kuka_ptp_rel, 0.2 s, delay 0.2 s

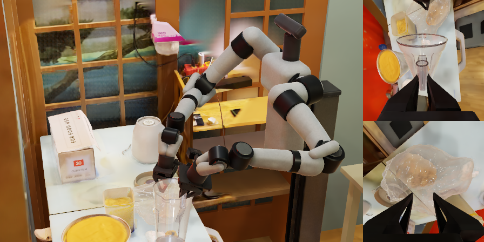R joints -40 14 -57 -89 -54 -2 -88, 462 43 110, 8 -5 -100, 53 85 0, 45. L joints 4 68 24 -117 2 -5 -82, 474 323 254, 28 -39 -88, -92 13 -36, 16. Camera 890 1701 1203, -26 -86 -44, -96 28 0

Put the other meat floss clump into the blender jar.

R: PTP_REL {A1 0.01, A2 -1.53, A3 -1.62, A4 4.45, A5 0.41, A6 0.84, A7 3.05}
R: GRIP(46.8)
L: GRIP(0.0)
